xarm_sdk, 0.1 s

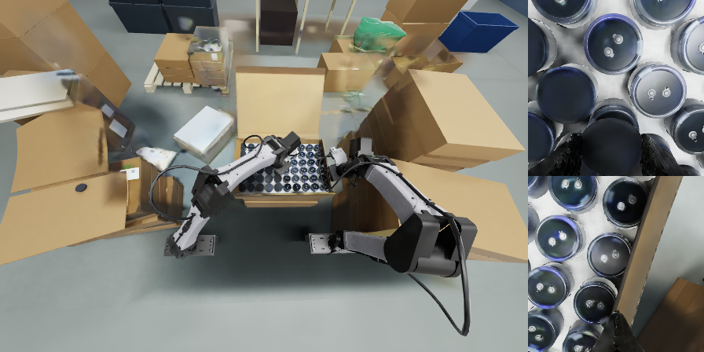R 306 -321 101, 27 10 -96, 31 -95 -2, 0. L 342 -81 80, 14 -14 -98, -72 -70 0, 39. Camera 57 -1 752, 34 -1 -94, -2 -100 1
right.set_servo_cartesian([305.7, -320.7, 101.2, -179.0, -16.9, 17.6])
right.set_gripper_position(0)
left.set_servo_cartesian([341.6, -80.7, 79.8, -179.9, -11.3, -45.8])
left.set_gripper_position(349)

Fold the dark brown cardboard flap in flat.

right.set_servo_cartesian([301.5, -316.9, 86.5, -179.9, -16.1, 16.0])
left.set_servo_cartesian([341.5, -81.6, 64.5, -179.9, -9.9, -45.8])
left.set_gripper_position(315)
